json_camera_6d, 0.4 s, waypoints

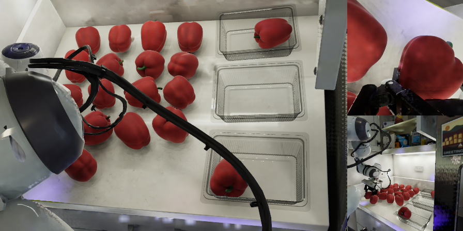R -333 103 1010, -11 67 73, -98 6 -20, 77. Camera 848, -21 -56 -80
{"arm": {"position": [-0.333, 0.103, 1.010], "rotation": [0.179, 0.739, -0.649, -0.978, 0.060, -0.202], "gripper": 0.077}}

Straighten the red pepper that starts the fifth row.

{"arm": {"position": [-0.338, 0.112, 1.010], "rotation": [0.166, 0.687, -0.707, -0.986, 0.115, -0.120], "gripper": 0.036}}
